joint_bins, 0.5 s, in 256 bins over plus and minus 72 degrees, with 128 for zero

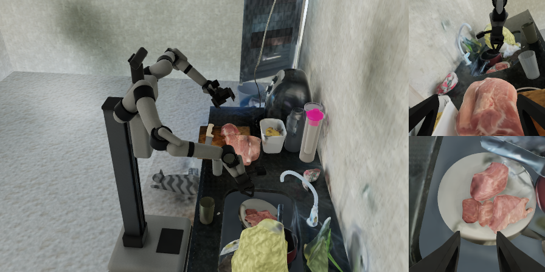R joints -49 50 -46 -76 64 51 -6, 557 -312 214, 43 12 -90, 28 -96 0, 38. L joints -31 83 -53 -104 44 -57 -37, 403 196 377, 36 -93 -2, -83 -31 -46, 79. Camera 504 -1525 1339, -10 82 -56, 99 13 0

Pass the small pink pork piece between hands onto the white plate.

128 128 128 128 128 128 128 109 128 128 128 128 128 128 128 227
